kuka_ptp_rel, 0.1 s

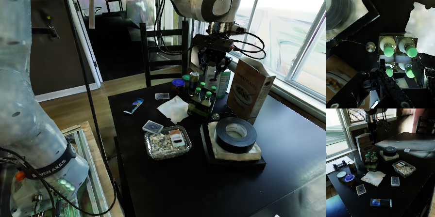R joints 8 24 -6 -101 4 124 -21, 648 28 267, -2 1 -100, -38 92 2, 46. Camera 146 -405 618, 39 66 -65, 85 -53 -3

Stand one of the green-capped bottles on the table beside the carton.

PTP_REL {A1 0.08, A2 0.17, A3 0.03, A4 -0.22, A5 -0.15, A6 0.67, A7 -0.02}
GRIP(46.1)
